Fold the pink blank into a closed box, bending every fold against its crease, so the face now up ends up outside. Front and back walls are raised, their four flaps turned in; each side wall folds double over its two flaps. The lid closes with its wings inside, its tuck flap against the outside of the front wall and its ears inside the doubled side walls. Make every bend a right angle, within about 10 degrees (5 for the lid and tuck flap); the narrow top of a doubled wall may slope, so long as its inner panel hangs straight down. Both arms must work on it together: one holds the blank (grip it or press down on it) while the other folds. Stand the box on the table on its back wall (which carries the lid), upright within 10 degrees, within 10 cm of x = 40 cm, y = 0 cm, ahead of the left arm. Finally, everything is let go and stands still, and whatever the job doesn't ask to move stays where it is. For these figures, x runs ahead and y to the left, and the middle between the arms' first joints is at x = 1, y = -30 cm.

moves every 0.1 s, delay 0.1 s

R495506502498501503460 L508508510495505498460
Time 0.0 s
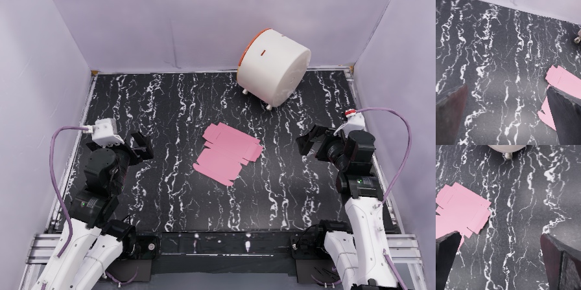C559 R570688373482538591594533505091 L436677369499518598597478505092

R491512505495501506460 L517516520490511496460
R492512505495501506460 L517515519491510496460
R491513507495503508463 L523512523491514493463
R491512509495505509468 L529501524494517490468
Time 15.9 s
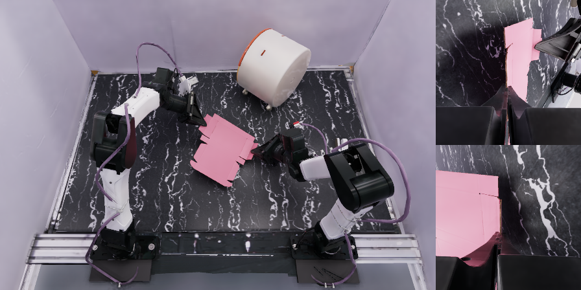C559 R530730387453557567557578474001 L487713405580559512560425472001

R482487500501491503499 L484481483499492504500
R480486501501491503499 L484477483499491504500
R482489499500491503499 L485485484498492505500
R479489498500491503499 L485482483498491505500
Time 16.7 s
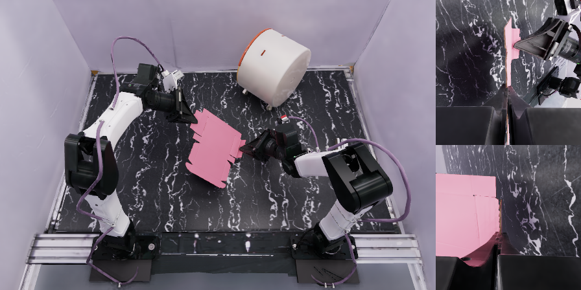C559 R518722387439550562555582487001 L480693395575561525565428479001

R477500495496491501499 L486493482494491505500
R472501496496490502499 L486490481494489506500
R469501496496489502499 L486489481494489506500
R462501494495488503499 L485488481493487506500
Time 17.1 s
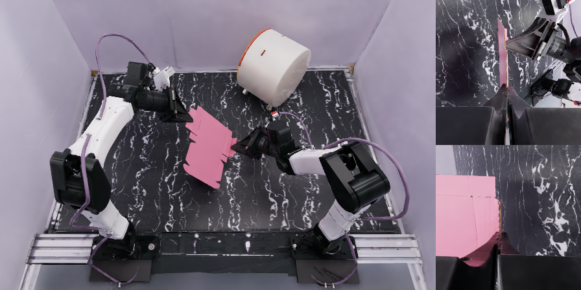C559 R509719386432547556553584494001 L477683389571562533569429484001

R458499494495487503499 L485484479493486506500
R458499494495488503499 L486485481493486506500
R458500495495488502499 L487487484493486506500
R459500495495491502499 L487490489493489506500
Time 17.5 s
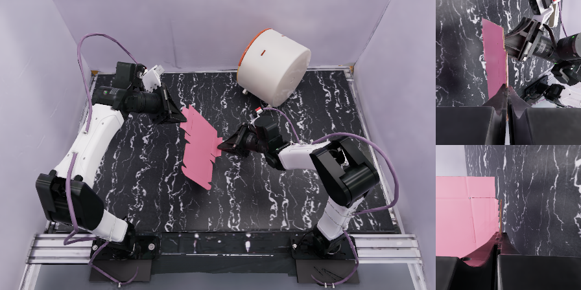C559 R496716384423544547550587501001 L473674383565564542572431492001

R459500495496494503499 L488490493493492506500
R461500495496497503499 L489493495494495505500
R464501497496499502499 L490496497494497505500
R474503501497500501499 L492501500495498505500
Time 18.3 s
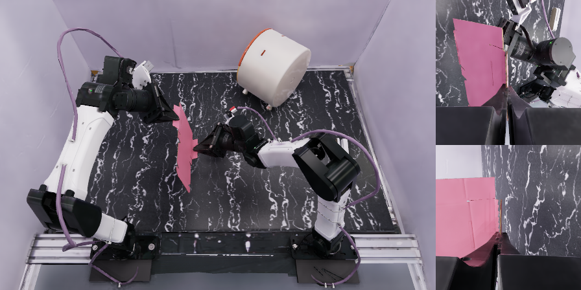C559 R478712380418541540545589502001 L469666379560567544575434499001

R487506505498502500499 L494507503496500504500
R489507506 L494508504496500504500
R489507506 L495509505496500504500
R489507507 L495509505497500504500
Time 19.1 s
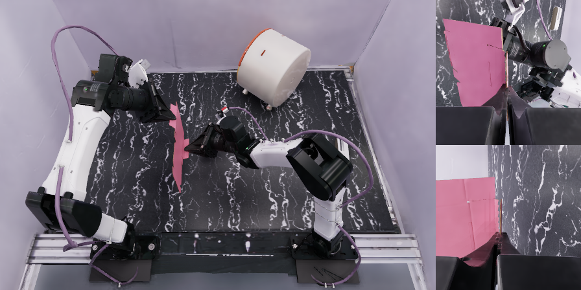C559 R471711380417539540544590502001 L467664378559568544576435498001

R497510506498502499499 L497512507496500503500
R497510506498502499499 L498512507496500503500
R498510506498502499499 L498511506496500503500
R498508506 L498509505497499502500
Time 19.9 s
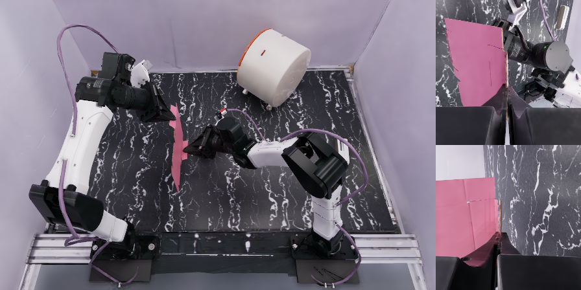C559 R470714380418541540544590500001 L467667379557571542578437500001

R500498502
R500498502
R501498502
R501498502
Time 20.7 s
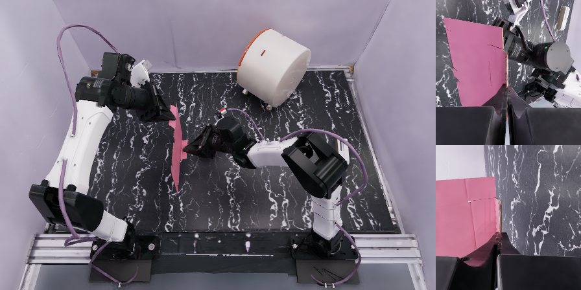C559 R470713380418541540544590500001 L467667379557571542578437500001

hold
R501500500500500500534
R501499500500500500534
R500499499500499500528
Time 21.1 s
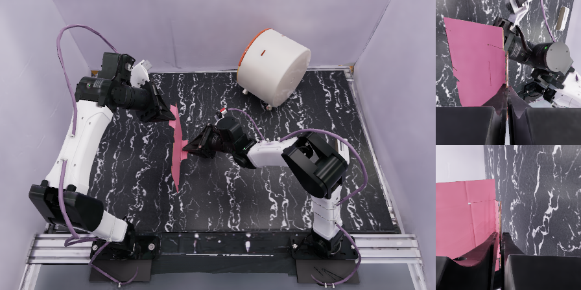C559 R470713381419541542545590499019 L467667379557571542578437501001

R499499497
R499499496
R499500495 L500501502
R499500496
R509499496
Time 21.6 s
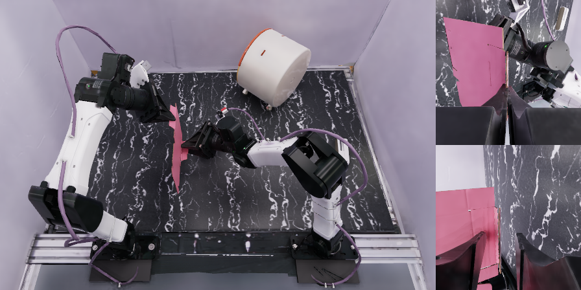C559 R470713382419541543545589499034 L467667379557571542577437502001

R519497497
R519504498
R515510495
R506512492
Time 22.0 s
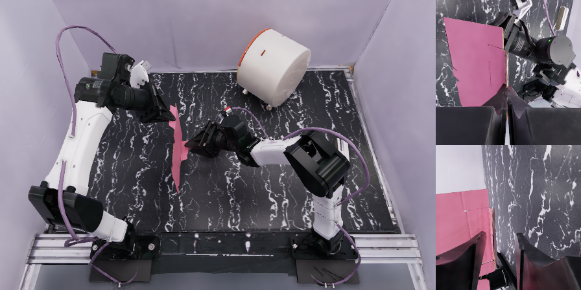C559 R474714383419542542545589497034 L467667379557571542577437502001

R501513491503497500500
R498514492503498500500
R496519492
R493522492
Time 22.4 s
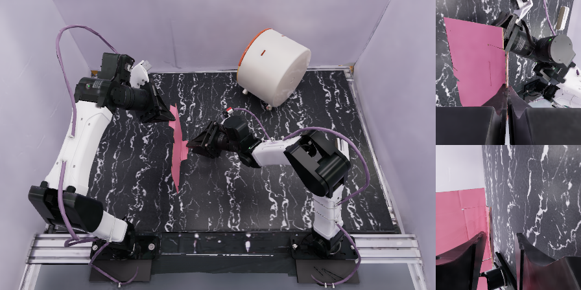C559 R475715383419540542543590498034 L467667379557571542578437501001

R490523492
R484519492
R477513492
R472506496
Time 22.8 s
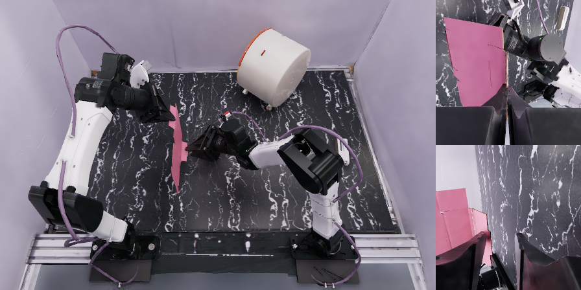C559 R473720382419542541545589497034 L466667379557571542578437501001

R471501498
R472500499
R474502498
R477505498
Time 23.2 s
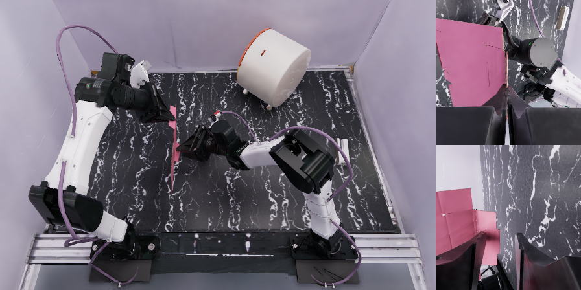C559 R464719382418539541543590501034 L467667379557571542578437501001

R480507497
R496510497498501498500
R510513497498501498500
R521516497498501497500
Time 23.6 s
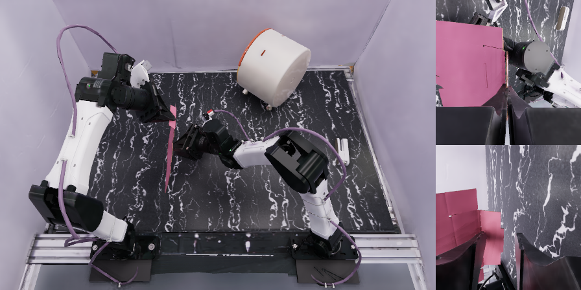C559 R459717382417538541543590502034 L467667379557571542578437501001

R527517494498501498500
R531512497
R530502498
R526489498504499503500
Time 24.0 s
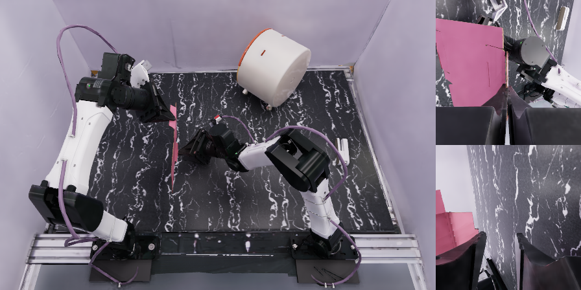C559 R468727382421546541548588494034 L467667379557571542578437501001

R522480497505498504500
R519477496506497504500
R512480496506497504500
R511486495505497502500
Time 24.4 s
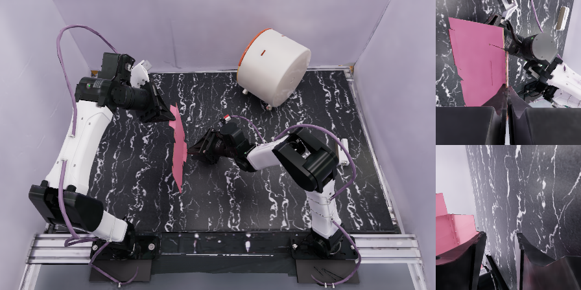C559 R474724382420544541546589495034 L467667379557571542578437501001

R510491494504497501500
R512492493504498501500
R513490494504498501500
R513490495504498501500
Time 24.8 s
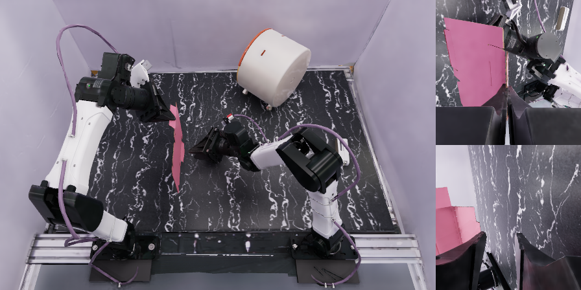C559 R476723382420544541546589495034 L467667379557571542578437501001

R512489495504498502500
R510490495504498501500
R507492494504498501500
R504491494504498501500
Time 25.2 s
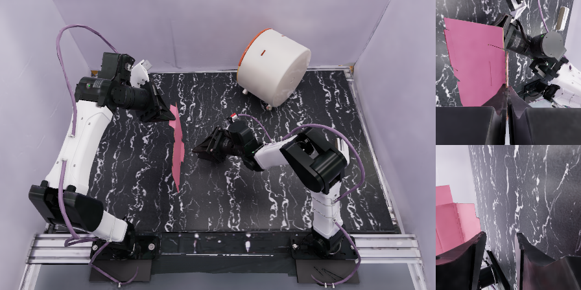C559 R479722382420543541546589495034 L467667379557571542578437501001

R503492494504498501500
R503493494504498501500
R503493494504498501500
R502493495504499501500
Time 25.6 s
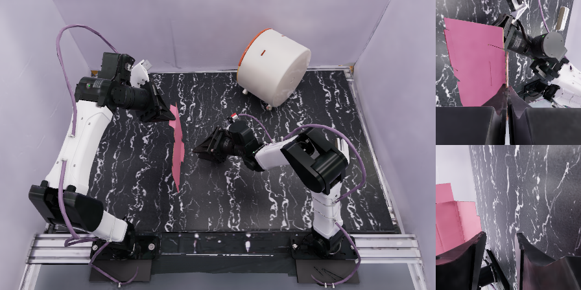C559 R480722381419543541546589496034 L467667379557571542578437501001

R501494498503499501500
R500496500
hold
R500502500
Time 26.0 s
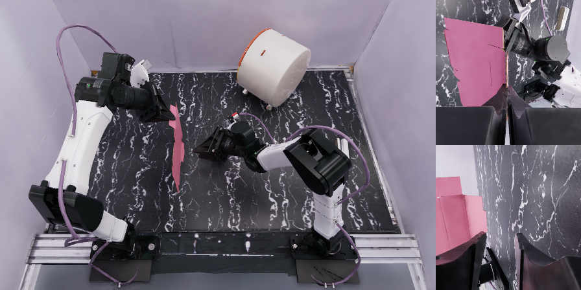C559 R480720381418541541545589500034 L467667379557571542578437501001

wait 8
R491502499
R483502499
R475503499
R469503501
R467508501
R471512501497502498500
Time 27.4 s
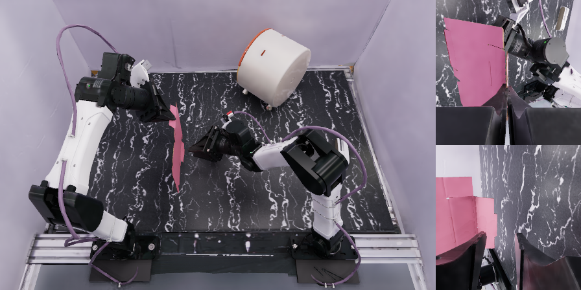C559 R473718381417538540543590504034 L467667379557571542578437501001

R473513502496503498500
R474512503496503498500
R479512503496503498500
R482512502496503497500
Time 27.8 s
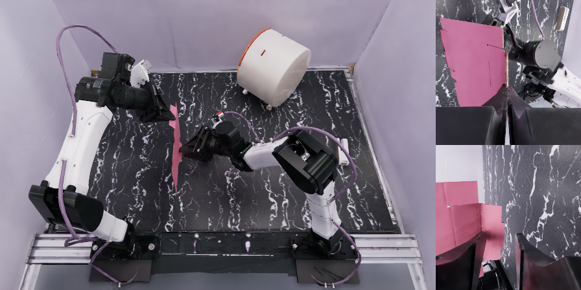C559 R467718381416537540542590504034 L467667379557571542578437501001

R484512501496503497500
R484512502496503497500
R485512501496503497500
R486512501496503497500
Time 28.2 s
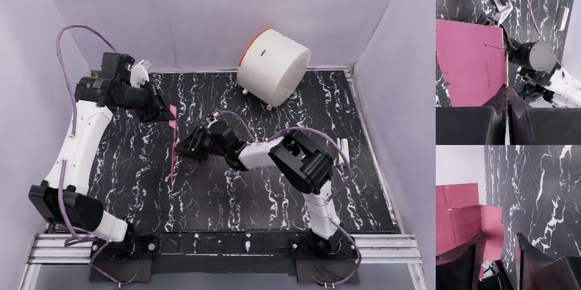C559 R462717381417538541542590503034 L467667379557571542578437501001

R487512500496503497500
R486511501497502497500
R488511501497502498500
R491512501497502498500
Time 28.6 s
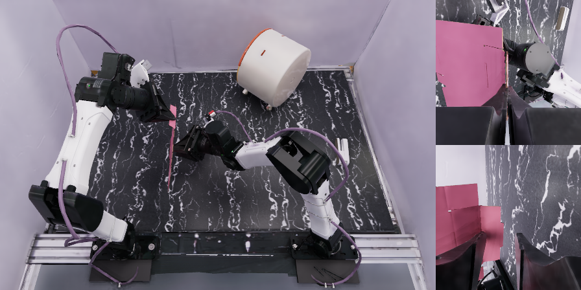C559 R460717381417538541543590503034 L467667379557571542578437501001

R494513500496502497500
R494513500496502497500
R494512500497502497500
R494512500497502498500
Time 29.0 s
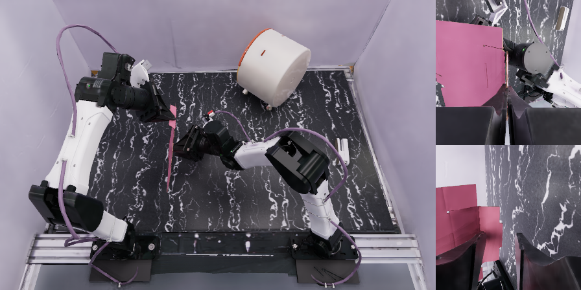C559 R460717381417538541543590503034 L467667379557571542578437501001

R495511500497502498500
R498508500498502498500
R500503501
R500499502
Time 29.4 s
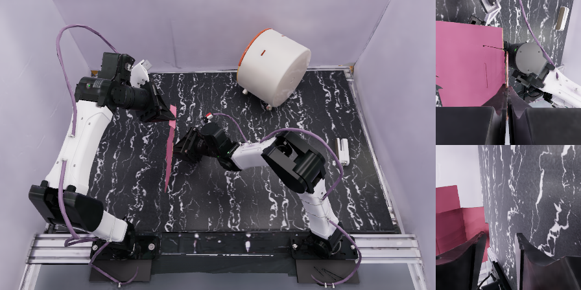C559 R458721381419541541545589500034 L467667379557571542578437501001

R499497501
R499497500
R500498500
hold
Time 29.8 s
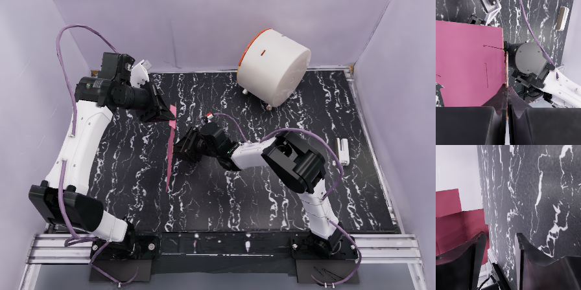C559 R458721381419542542545589499034 L467667379557571542578437501001

hold
R500498499
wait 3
R491500499500499508500
R481501499500499515500
R476500499500499518500
R475499497499499518500
R475489498500499518500
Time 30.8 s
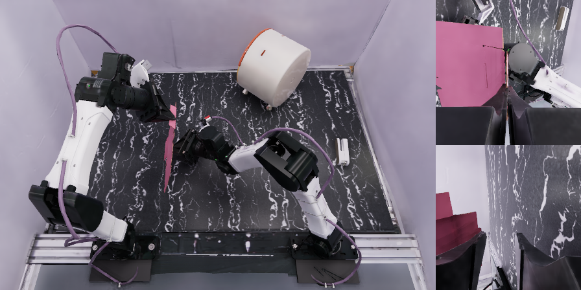C559 R454725381416535542537593497034 L467667379557571542578437501001

R475476501502499520500
R481476503502499516500
R484481502502499513500
R487487500501499511500
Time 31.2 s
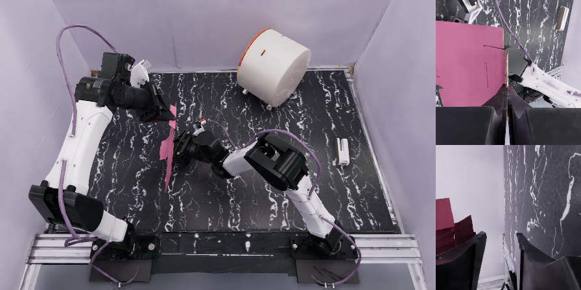C559 R448720381412522542523597498034 L467667379557571542578437501001

R487489500501499510500
R490493498500499508500
R491494498500499507500
R491493500501500507500
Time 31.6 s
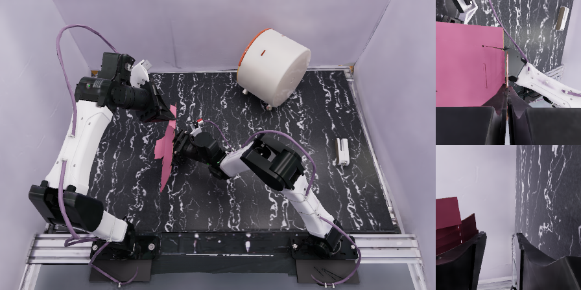C559 R445718381410516542517599498034 L467667379557571542578437501001

R490492501501500508500
R490493501501500508500
R493495501500500506500
R496496502501500504500
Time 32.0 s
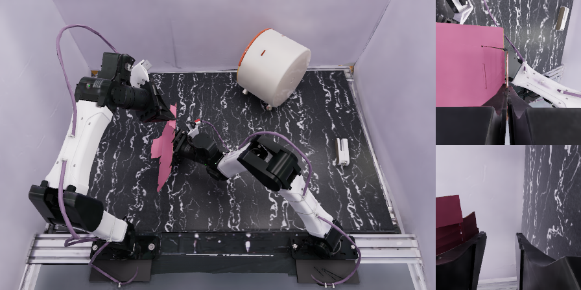C559 R442717381409511541512599498034 L467667379557571542578437501001

R498497502501501503500
R498497502
R498498502
R499499502
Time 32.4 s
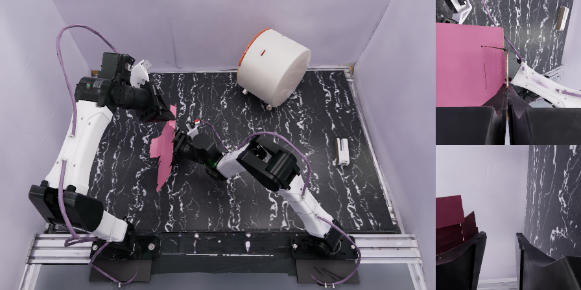C559 R442716381409510541510599498034 L467667379557571542578437501001

hold
hold
hold
hold
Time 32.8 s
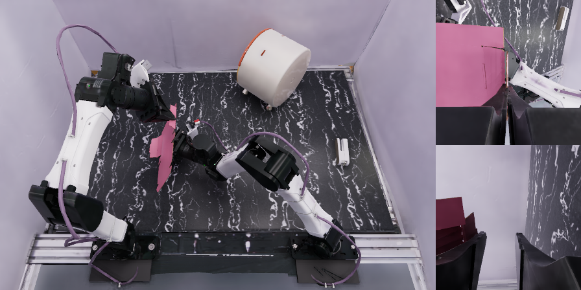C559 R441716381409508542509600499034 L467667379557571542578437501001

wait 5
R506505500500500496500
R513509500500500493500
R520514500500500490500
R526518498500499486500
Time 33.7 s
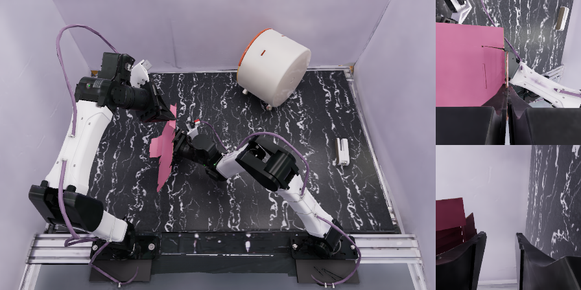C559 R442718381410510542510599499034 L467667379557571542578437501001

R531515498500499484500
R535503502502499485500
R537494503503499486500
R538493502503498486500
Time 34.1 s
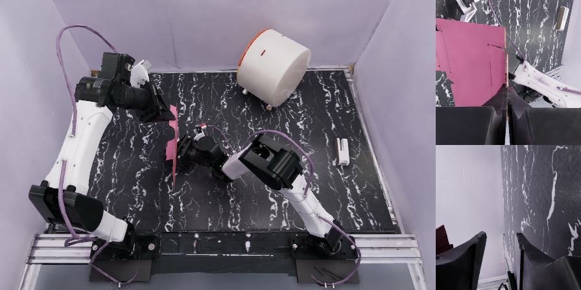C559 R450725381413524542524597496034 L467667379557571542578437501001

R538496499503498485500
R539500497502497485500
R541501496501497484500
R541501496501497485500
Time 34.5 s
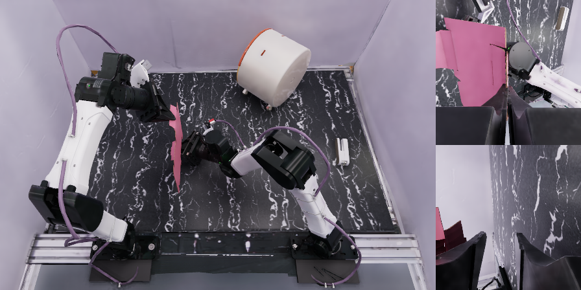C559 R458725382415532543534594498034 L467667379557571542578437501001

R542496496501497488500
R540493495501497492500
R537493493500497495500
R527494493500497496500
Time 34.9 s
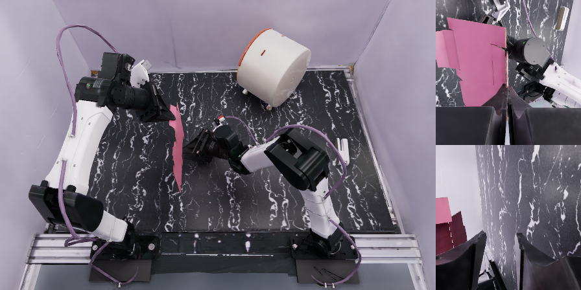C559 R469724383419539543542591498034 L467667379557571542578437501001

R523494492500497497500
R520493492500497498500
R521492492500497498500
R521491494500497498500
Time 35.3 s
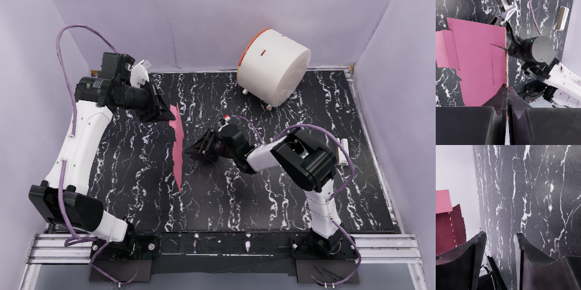C559 R473724382419540543543590498034 L467667379557571542578437501001

R520490495501497498500
R519492494500497498500
R519493493500498498500
R517495492
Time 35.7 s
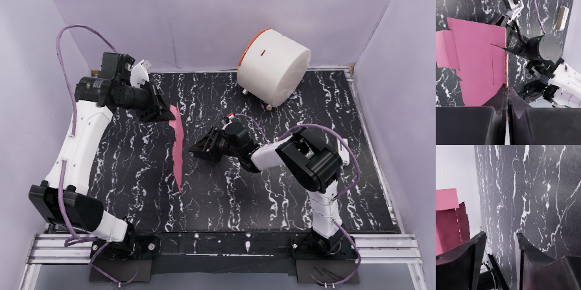C559 R476722383419540543543590499034 L467667379557571542578437501001

R515495492
R512495493
R511495493
R511496493
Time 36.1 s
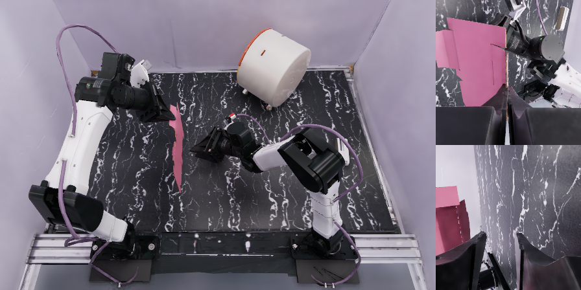C559 R477722383419540543543590498034 L467667379557571542578437501001

R511496494
R509496495
R505497497
R502501497
